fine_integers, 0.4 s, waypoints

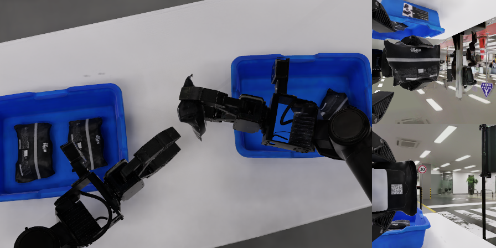R 517 7 195, 43 90 0, 0 0 -100, 69. L 445 28 195, 46 -89 -2, 2 -1 100, 91. Camera 219 66 1060, 27 -6 -96, -22 -98 0
51651,727,19482,-15418,3455,-3477,6919,44550,2767,19453,15544,3883,3671,9099

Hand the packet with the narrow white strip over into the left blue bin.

51763,644,19684,-15425,3445,-3509,6241,46970,-1788,19494,15648,3813,3613,9182
